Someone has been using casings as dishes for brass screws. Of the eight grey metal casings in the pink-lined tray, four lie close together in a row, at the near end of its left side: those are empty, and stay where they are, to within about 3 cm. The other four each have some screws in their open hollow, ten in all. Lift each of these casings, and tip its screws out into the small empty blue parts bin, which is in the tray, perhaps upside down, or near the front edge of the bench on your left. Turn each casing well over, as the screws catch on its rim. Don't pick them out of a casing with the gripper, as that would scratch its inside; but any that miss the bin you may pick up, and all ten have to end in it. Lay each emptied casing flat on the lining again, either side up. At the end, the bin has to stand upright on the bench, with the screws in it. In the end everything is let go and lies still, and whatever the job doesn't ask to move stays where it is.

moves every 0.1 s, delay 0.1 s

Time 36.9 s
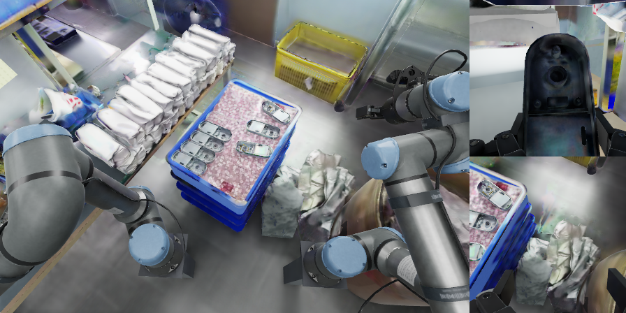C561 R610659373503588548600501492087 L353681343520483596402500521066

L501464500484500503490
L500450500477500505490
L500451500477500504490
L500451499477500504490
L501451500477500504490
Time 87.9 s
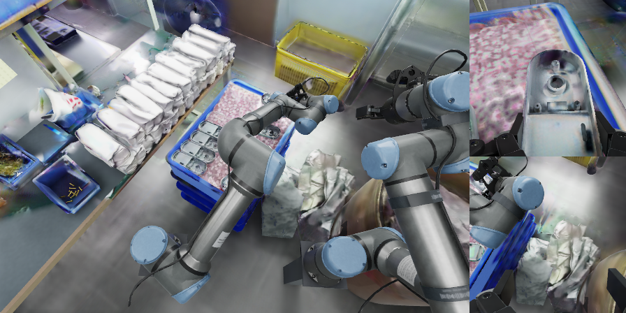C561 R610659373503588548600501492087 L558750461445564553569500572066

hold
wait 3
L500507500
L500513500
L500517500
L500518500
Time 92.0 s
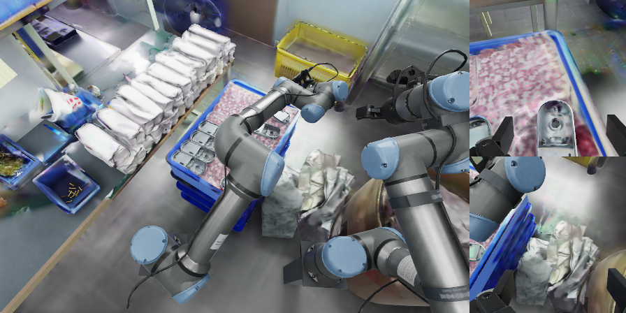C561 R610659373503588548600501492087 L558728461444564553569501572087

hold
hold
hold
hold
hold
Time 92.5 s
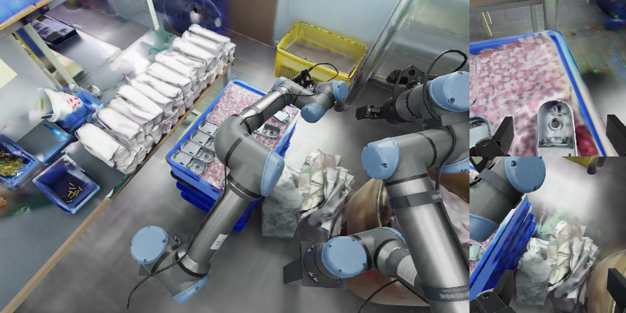C561 R610659373503588548600501492087 L558728461444564553569501572087

done
